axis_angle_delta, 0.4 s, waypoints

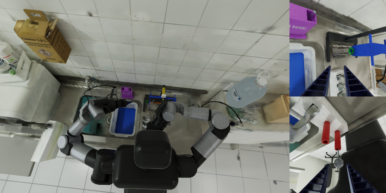R 154 -20 297, -42 38 -82, -67 -74 0, 38. L 400 121 330, 43 -64 -63, -11 -73 67, 29. Camera 53 12 1326, 37 0 -93, 2 -100 1

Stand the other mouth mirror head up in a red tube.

right position: 0.0 0.0 0.0; gripper: 3.8
left position: 0.4 0.0 0.6; rotation: 0.46 -0.84 -0.27 3.4; gripper: 3.0
